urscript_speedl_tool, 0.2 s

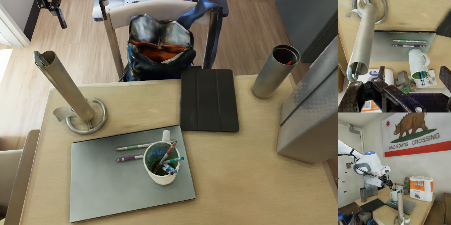R -188 340 396, 15 86 -48, 97 -5 22, 88. Camera 667, -1 89 45, 100 1 0

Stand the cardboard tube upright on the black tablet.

speedl(in_tool([-0.013, -0.129, -0.016, 0.20, 0.06, 0.26]), a=5)
rq_move(1)
